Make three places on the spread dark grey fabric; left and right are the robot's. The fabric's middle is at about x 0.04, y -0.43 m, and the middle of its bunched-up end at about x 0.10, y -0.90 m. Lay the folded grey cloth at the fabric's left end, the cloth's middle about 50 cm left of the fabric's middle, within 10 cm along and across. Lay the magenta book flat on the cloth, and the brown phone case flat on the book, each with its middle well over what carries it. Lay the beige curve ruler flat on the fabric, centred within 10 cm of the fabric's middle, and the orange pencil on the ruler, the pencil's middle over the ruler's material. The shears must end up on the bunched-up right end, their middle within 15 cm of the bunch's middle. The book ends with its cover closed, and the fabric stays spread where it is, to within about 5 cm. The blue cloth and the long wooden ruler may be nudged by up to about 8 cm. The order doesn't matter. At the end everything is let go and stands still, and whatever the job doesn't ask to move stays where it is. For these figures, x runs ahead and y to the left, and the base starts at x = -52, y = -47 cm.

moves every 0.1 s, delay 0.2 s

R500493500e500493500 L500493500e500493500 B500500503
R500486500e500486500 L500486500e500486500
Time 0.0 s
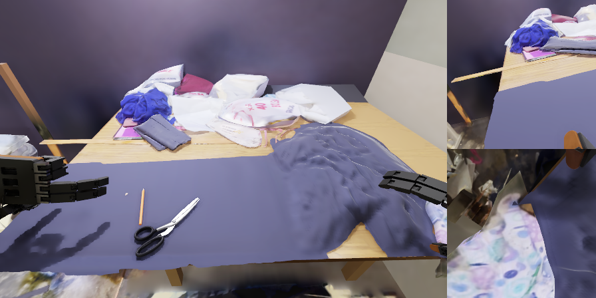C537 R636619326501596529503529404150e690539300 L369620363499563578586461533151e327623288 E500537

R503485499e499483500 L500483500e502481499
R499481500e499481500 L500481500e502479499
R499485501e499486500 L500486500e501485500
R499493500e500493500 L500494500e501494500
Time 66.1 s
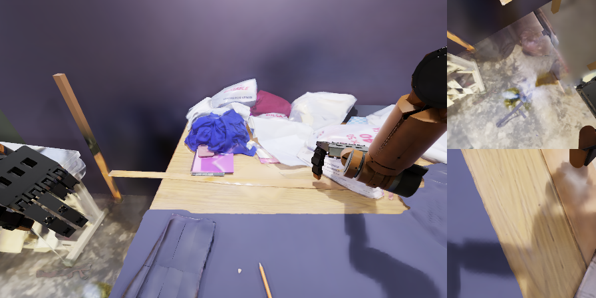C536 R610641395481596481409475466150e594522327 L382616325489599501597511523101e318605299 E500537

R500502500
R500502500
hold
hold
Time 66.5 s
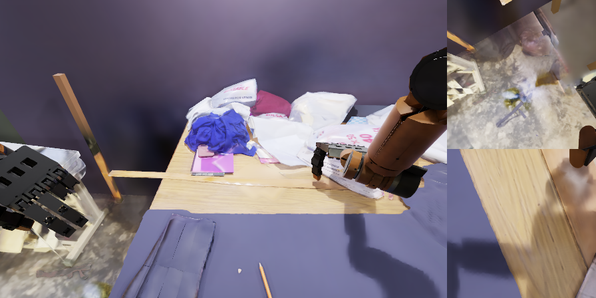C536 R610642395481596481409475466150e593523327 L382616325489599501597511523101e318605299 E500537

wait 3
R500501500
R500502500
hold
R500502500
R500503500
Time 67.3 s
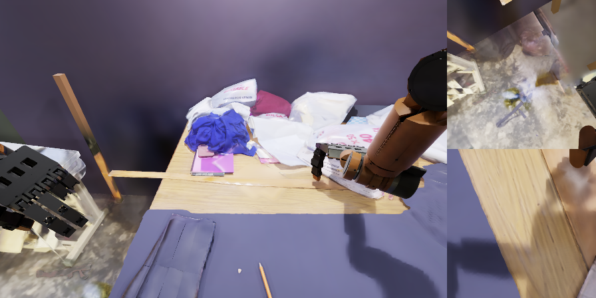C536 R610643395481596481409475466150e593523327 L382616325489599501597511523101e318605299 E500537

R500502500
R500502500
R500502500
R500502500
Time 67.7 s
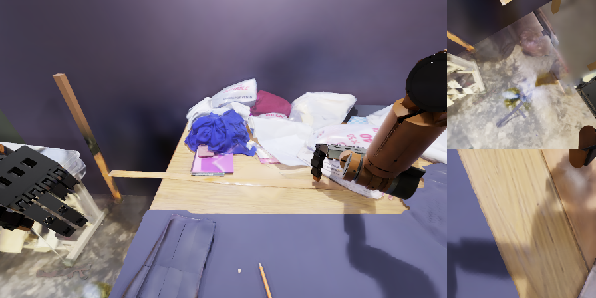C536 R610644395481596481409475466150e593524328 L382616325489599501597511523101e318605299 E500537

R500502500
R500502500
R500500500
R500500500
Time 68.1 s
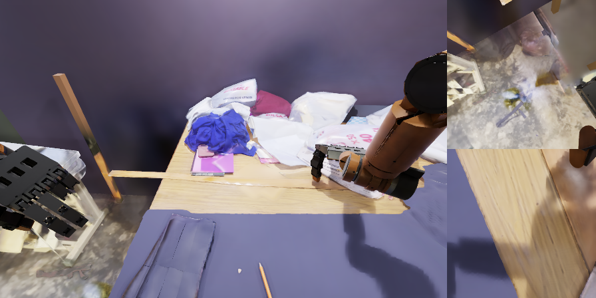C536 R610644395481596481409475466150e593525328 L382616325489599501597511523101e318605299 E500537

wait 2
R500501500
R500502500
R495502497
R491501494
R492501494
R493501495
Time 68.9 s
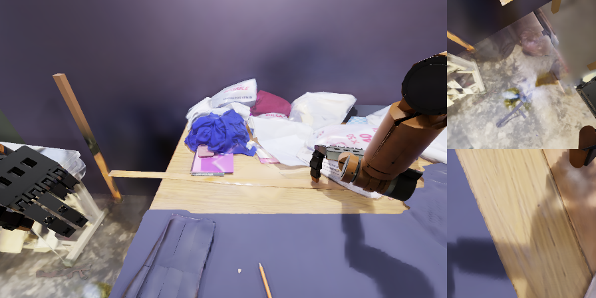C536 R608645395481596481409475466150e592525328 L382616325489599501597511523101e318605299 E500537

R492500495
R492500495
R494500496
R494501497
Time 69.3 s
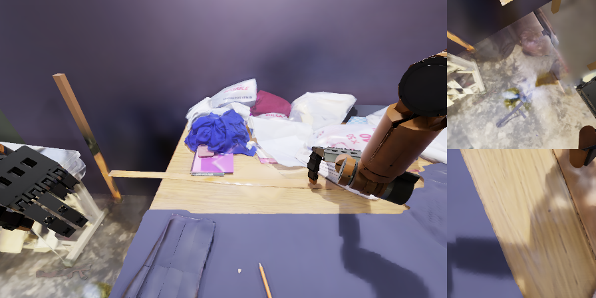C536 R605645392481596481409475466150e589526326 L382616325489599501597511523101e318605299 E500537

R494501497
R495500497
R496500497
R496500497
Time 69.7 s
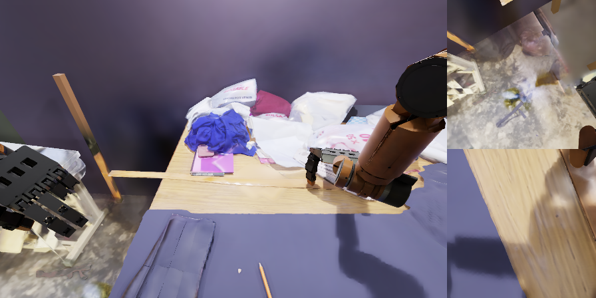C536 R603645391481596481409475466150e588526326 L382616325489599501597511523101e318605299 E500537

R496500498
R497500498
R498501498
R498501498
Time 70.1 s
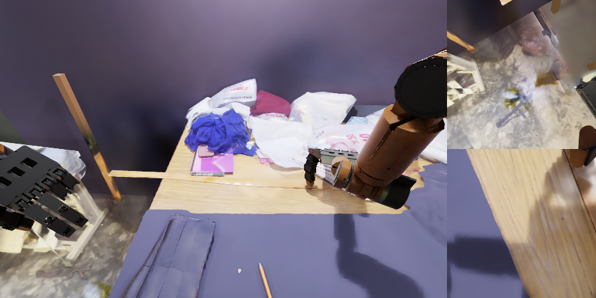C536 R602645390481596481409475466150e587526325 L382616325489599501597511523101e318605299 E500537

R497500498
R497500499
R498500499
R498500498
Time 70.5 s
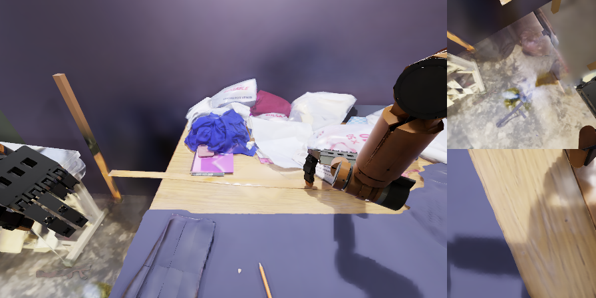C536 R601645389481596481409475466150e586526325 L382616325489599501597511523101e318605299 E500537

R498500498
R498500499
R497500499
R497501499
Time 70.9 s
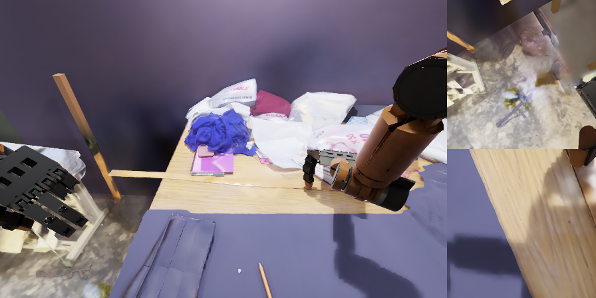C536 R600645389481596481409475466150e586526324 L382616325489599501597511523101e318605299 E500537

R498501499
R498500498
R498500498
hold
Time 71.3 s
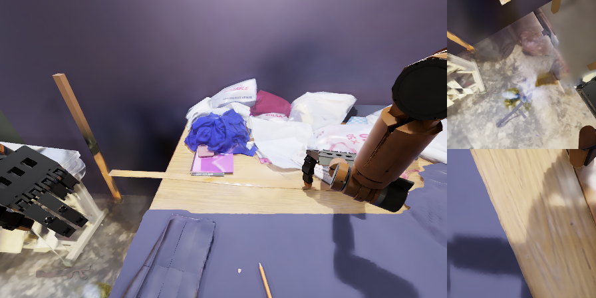C536 R599645388481596481409475466150e585526324 L382616325489599501597511523101e318605299 E500537

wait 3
R505490508501501499500
R510480517502502498500
R509485515
R505495509501502500500
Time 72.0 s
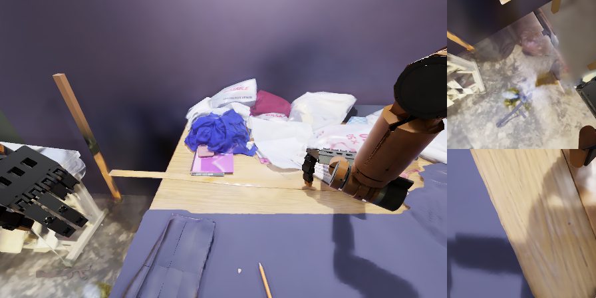C536 R601642391482597482408477467150e586524324 L382616325489599501597511523101e318605299 E500537

R504499506
R503499505
R504499505
R503499504501501499500
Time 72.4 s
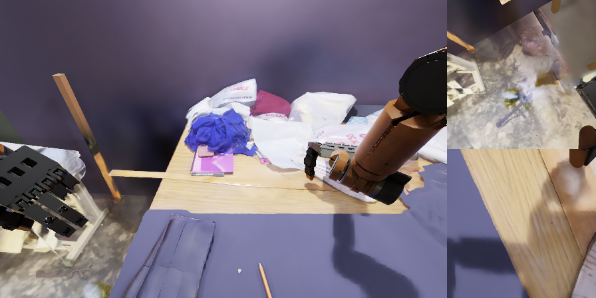C536 R602640394482597483408477468150e587524324 L382616325489599501597511523101e318605299 E500537

R503499504
R502500503
R502500503
R502499503
